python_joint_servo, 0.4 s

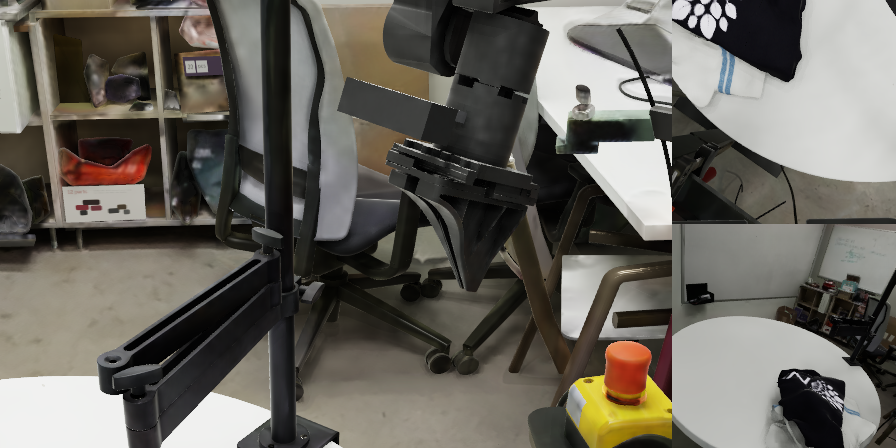R joints 20 107 99 -80 -21 -81, 320 143 183, -10 35 -93, 98 21 -2, 3. Camera -263 527 523, 84 -38 -39, -42 -91 0
arm.servo_j([0.356, 1.870, 1.736, -1.404, -0.375, -1.416])
arm.gripper.move(0.003)

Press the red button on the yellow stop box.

arm.servo_j([0.242, 1.613, 1.525, -1.396, -0.037, -1.287])
arm.gripper.move(0.000)
